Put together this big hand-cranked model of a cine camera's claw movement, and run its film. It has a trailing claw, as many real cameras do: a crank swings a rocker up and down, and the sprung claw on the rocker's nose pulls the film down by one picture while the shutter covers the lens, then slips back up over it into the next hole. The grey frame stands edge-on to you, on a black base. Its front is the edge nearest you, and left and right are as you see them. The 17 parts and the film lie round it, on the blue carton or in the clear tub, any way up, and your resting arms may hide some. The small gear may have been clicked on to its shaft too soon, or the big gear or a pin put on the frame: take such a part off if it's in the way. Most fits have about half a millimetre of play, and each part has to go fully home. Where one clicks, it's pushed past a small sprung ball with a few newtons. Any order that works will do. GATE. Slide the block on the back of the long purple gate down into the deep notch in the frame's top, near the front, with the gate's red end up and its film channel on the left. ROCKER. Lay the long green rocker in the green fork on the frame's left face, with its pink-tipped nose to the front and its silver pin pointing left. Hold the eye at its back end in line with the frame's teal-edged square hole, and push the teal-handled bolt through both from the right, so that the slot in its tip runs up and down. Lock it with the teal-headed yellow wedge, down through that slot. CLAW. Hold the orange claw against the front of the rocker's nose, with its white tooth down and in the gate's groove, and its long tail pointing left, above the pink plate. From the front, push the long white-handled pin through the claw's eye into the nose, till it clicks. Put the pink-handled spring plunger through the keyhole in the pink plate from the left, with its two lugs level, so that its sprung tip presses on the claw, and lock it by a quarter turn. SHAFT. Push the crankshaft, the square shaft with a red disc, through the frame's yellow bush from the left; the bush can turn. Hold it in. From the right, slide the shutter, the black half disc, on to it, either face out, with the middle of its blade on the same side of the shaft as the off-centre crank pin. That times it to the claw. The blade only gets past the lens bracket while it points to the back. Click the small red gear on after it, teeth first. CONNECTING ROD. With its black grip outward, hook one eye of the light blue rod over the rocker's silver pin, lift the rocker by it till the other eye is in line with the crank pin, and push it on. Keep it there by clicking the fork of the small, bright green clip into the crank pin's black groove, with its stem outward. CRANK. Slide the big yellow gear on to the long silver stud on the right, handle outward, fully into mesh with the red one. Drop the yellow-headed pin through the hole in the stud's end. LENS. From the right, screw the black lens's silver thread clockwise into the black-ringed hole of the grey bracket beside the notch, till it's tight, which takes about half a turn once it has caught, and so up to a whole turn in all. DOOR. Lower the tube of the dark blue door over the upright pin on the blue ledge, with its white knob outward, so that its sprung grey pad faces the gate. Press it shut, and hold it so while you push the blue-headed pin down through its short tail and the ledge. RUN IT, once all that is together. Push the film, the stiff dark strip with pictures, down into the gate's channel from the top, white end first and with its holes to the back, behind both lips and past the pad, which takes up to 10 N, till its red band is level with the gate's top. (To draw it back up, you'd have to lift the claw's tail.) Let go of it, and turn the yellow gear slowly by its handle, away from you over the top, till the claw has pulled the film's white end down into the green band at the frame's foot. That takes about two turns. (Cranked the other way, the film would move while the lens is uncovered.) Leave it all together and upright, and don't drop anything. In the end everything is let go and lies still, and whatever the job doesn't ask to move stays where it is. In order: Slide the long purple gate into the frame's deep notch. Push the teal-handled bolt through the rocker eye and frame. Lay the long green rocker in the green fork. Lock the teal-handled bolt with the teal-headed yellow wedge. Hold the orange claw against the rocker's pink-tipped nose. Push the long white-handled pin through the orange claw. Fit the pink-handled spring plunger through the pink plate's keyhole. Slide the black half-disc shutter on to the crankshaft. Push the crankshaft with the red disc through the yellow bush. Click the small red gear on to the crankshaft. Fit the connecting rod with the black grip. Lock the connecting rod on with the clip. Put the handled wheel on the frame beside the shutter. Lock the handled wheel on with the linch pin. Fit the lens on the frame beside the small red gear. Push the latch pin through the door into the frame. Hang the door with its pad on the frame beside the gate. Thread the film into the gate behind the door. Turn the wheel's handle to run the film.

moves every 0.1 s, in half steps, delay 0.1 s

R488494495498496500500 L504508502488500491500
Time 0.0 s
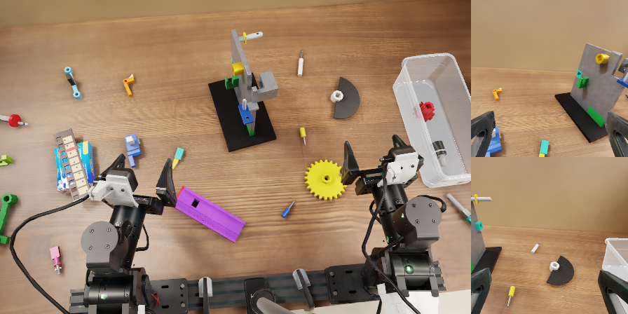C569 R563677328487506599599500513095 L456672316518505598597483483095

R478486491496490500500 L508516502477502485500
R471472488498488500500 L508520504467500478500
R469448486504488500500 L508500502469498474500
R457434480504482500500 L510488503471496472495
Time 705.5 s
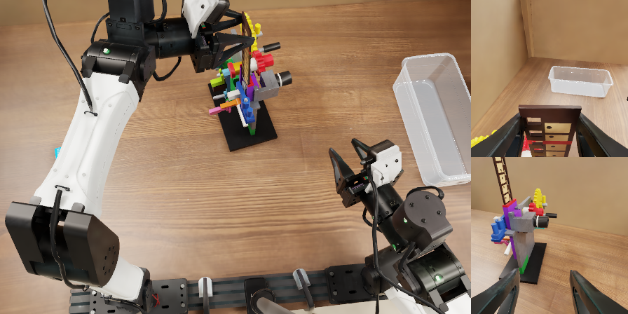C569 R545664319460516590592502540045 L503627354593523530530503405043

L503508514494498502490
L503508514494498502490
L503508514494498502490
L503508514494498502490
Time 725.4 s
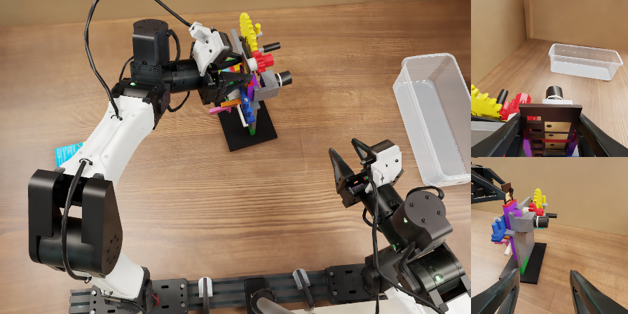C569 R545664319460516590592502540045 L503656356592525530532497405044

L504468498514504497500
L502470500512504499500
L502474500512502499500
L502474500512502499500
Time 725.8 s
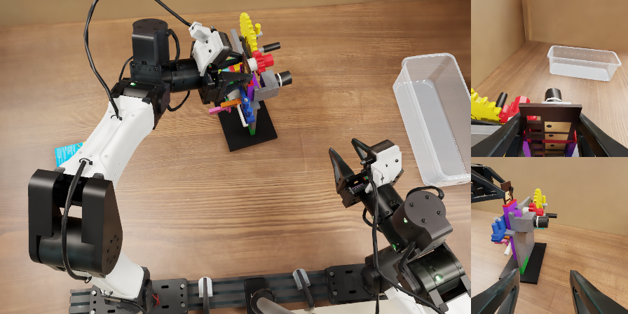C569 R545664319460516590592502540045 L503656356592524529531498405044

L502476500510502499500
L502478502508500500500
L502480502508500500500
L502484502508500500500
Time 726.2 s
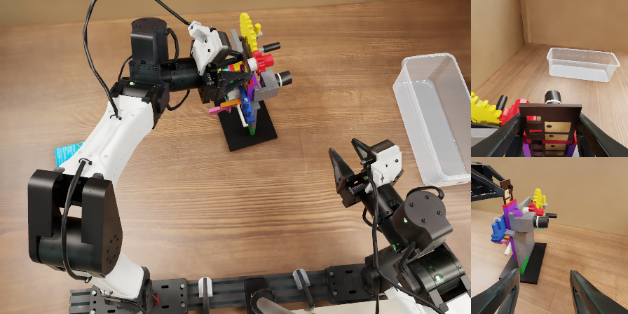C569 R545664319460516590592502540045 L503654356593523529529500404044

L502490502
L502490502
L502492502
L496490502504498502500
L492490504504496502500
L492490504
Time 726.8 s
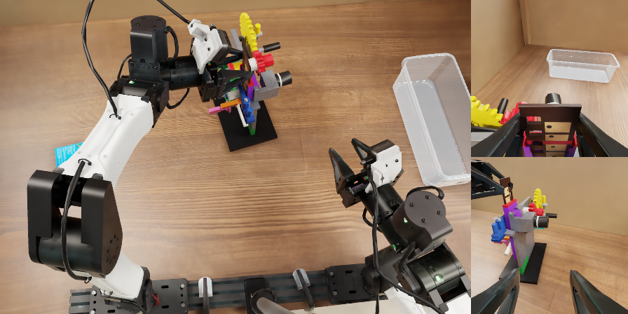C569 R545664319460516590592502540045 L503652356593522529529501404044

L492496504
L492502506
L492502506498494502500
L492504506498494502500
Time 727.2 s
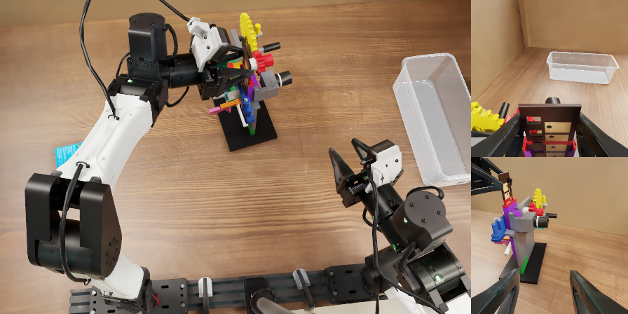C569 R545664319460516590592502540045 L504651355593521529529502404044

L492504506498494502500
L492504506498494502500
L492504506498494502500
L492506506498494502500
L492506506
L494506506
L494508506
L496508506
L496510504
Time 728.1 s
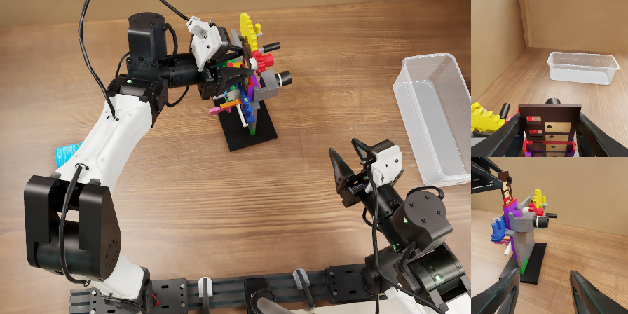C569 R545664319460516590592502540045 L504651355593522529529502404044

L498508504
L498508504
L498508504
L498508502
L498508502
L498508502
L498508502
L498508502
L498508502
L498508502
L498506502
L498506502
L498506502
L498506502
L498506502
L500508500
L500510500
L500512500
L500514500496500502500
L500516500
L498516500
L498518500
L498520500
L498522500
L498522500494498502500
L498522500494498502500
L498522500
L498524500
L498522500
L500518500
L500512500
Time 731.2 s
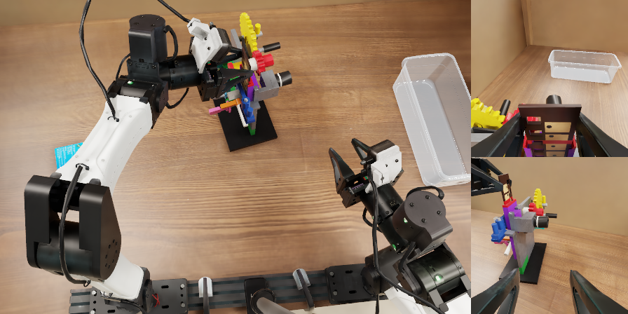C569 R545664319460516590592502540045 L503652355593523530531502405044

L500510500
L502508498
L502508498
L502506500
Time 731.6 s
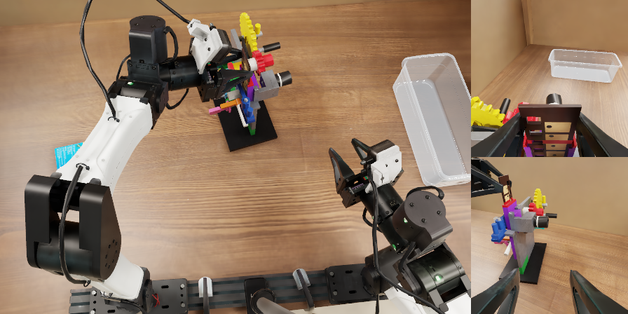C569 R545664319460516590592502540045 L503653355592523530531502405044

L500506500
L500506500
L500506500
L500506500
L500506500
L500504500
L500504500
L500504500
L500504500
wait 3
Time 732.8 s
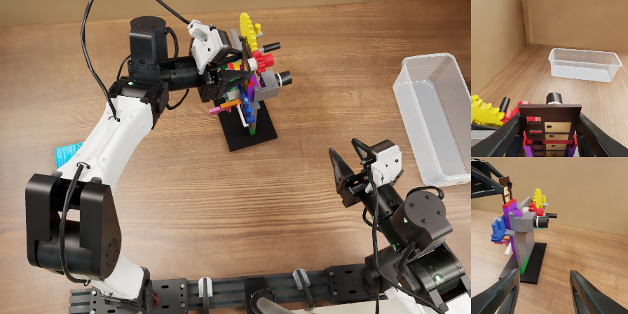C569 R545664319460516590592502540045 L503653356592523530531501405044

hold
R497504520489498509500 L500500500
R494510538479496519500 L500502500
R487516549468492528500 L500502500500500500514
R476512545466484534500 L500502500500500500514
R472498543470482540500 L502498500502500500508
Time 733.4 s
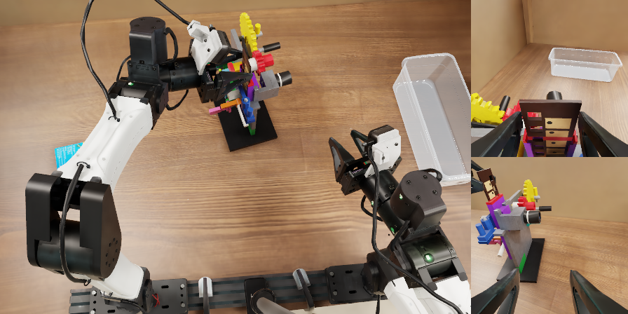C569 R546668327460525588592516537045 L502655356592524531532500405057

R470494542470482540500 L506490498
R470494542470482540500 L506486498
R472492545470484540500 L506486498
R474490545470484540500 L506486498
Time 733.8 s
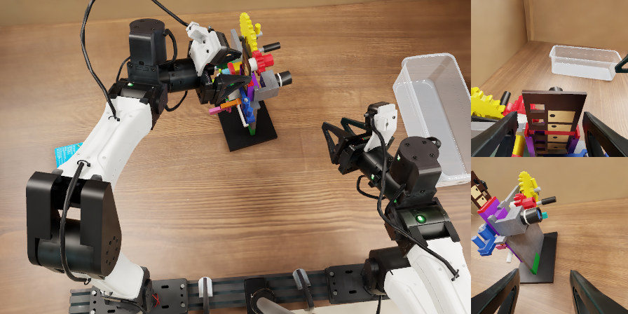C569 R543670335451532581585539536045 L502655356592524531532499405057

R476490547470486540500 L506486498
R476488547470486540500 L504488500
R478488547472486541500 L502488500
R477488549472486541500 L484484495
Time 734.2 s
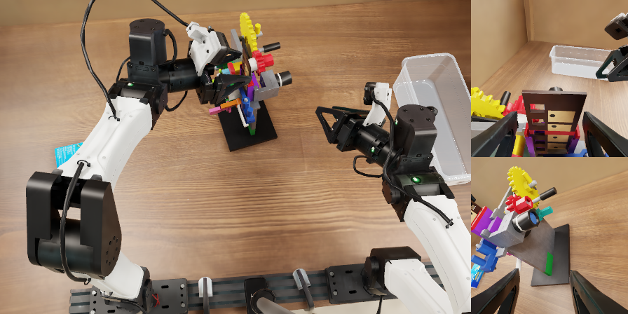C569 R541673344441537572574561529045 L502655356592524531532499405057

R477486549472486541500 L467480488
R477490549470486540500 L451480471504494498500
R479490549470488540500 L438478457506488496500
R481490549470488538500 L441490437506476496500
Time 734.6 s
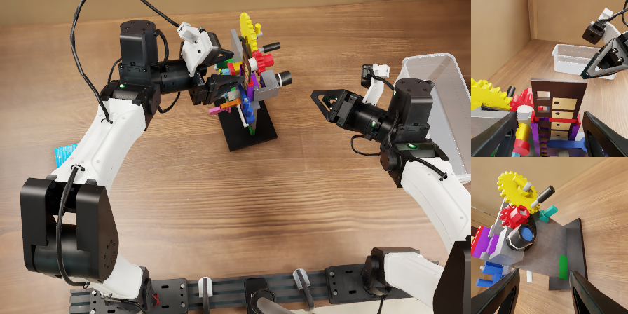C569 R539674353432537563560578519045 L496654354590524535536500407057

R481490549468488538500 L448502431504466494500
R481488551470488538500 L448514431496458494500
R481490551470488538500 L443520439492452494500
R483492551468488540500 L439524445490448493500
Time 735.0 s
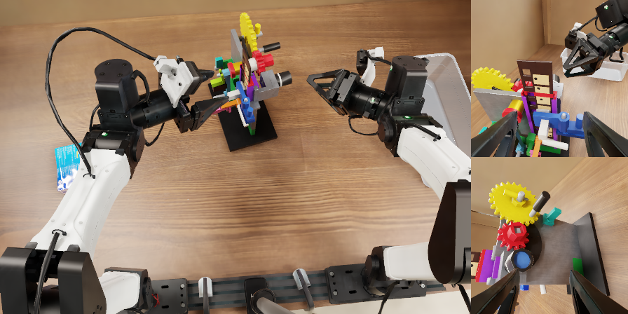C569 R537676362423534554544590506045 L489654341584519551552505414057

R483494551466488540500 L439524447492446494500
R483494549466488540500 L439524447494446494500
R483494549466488538500 L439522449496446494500
R485494549466486538500 L437526449494444494500
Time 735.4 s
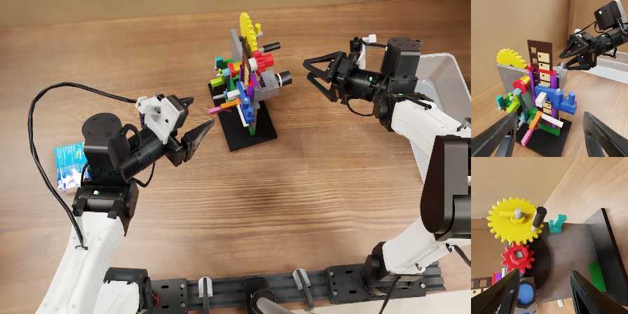C569 R535677372415528546526596491045 L481655329569517571571505430057

R485496549464486538500 L435532449492444494500
R468498542470488532500 L438530455494448494500
R454500534477490525500 L446526463494454494500
R451500525481492517500 L453524472494460494500
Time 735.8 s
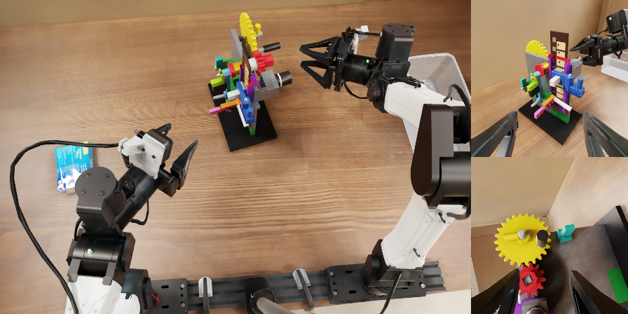C569 R533678381411519540512597479045 L473656319551514585586503449057

R453500516485492511500 L463526484494468496500
R472498509492494508500 L467522488496472496500
R486496505496496504500 L469524486494476498500
R492496504 L473524485494478498500
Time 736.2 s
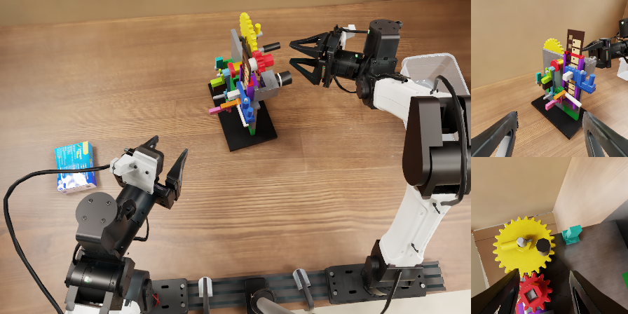C569 R528678382409518537508596473045 L469657315539513591592502460057

R492496504 L477522489494480498500
R490496503 L478522491494482498500
R492496504 L478522491494482498500
R492498500 L478522491496484498500
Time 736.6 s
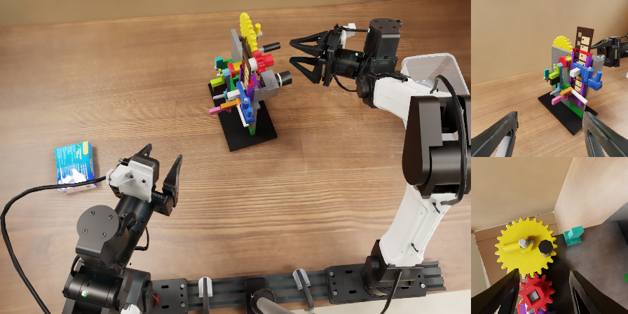C569 R528677383409517537508596474045 L467658313533513594594501467057

R492502498 L480522491496484498500
R496502498 L484522495494488498500
L490520499494492500500
L492518504494494500500
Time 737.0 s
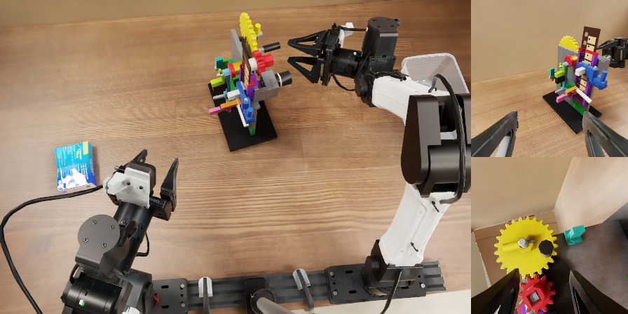C569 R527678383408517536508596473045 L465658311528513595596500471057

L494518502496496500500
L496518502
L496518502
L496514502
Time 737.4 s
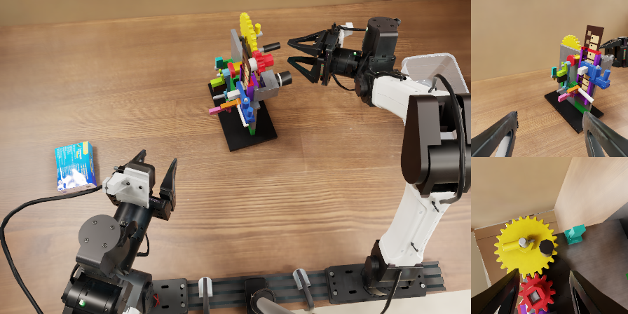C569 R527678383408517536508596473045 L465659312528513595596500472057

L498510500
L500506500
hold
hold
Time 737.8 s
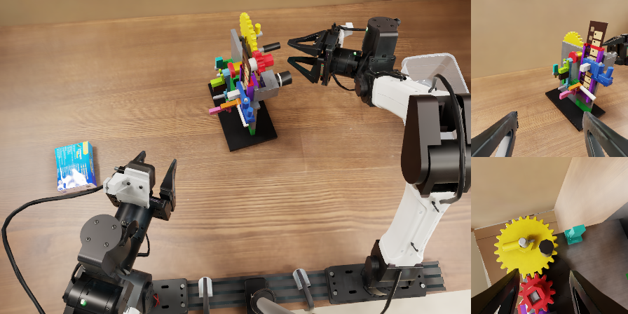C569 R527678383408517536508596473045 L465660312526514595596500473057

hold
hold
R486504507
R473506513
R475508513
